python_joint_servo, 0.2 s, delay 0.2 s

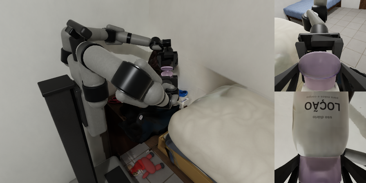R joints -91 85 -115 -119 -119 37 6, 366 -158 339, 73 68 -10, -68 72 -15, 59. L joints -77 18 -69 -73 62 -17 -87, 373 -143 386, -67 -67 -31, -67 73 -15, 61. Camera -196 -680 763, 48 67 -56, 82 -58 0
right.servo_j([-1.583, 1.484, -2.014, -2.075, -2.074, 0.652, 0.112])
right.gripper.move(0.059)
left.servo_j([-1.339, 0.311, -1.197, -1.270, 1.078, -0.303, -1.524])
left.gripper.move(0.061)

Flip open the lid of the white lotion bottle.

right.servo_j([-1.472, 1.422, -2.010, -2.010, -2.133, 0.856, 0.050])
right.gripper.move(0.019)
left.servo_j([-1.178, 0.261, -1.138, -1.194, 1.179, -0.331, -1.632])
left.gripper.move(0.059)
